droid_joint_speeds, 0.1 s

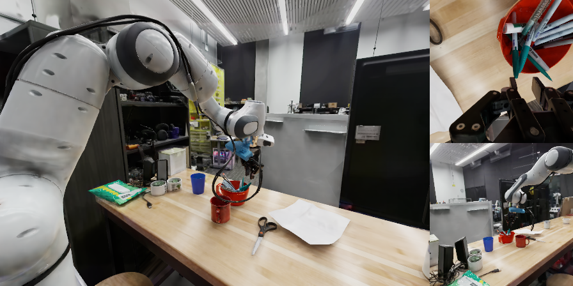R joints -16 23 3 -101 11 135 6, 686 -127 144, 20 11 -97, 43 88 19, 29. Camera -35 -407 447, 82 54 -19, 55 -84 -1

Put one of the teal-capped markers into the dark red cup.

[-0.01, 0.07, 0.01, -0.01, 0.05, 0.08, 0.00, 0.68]
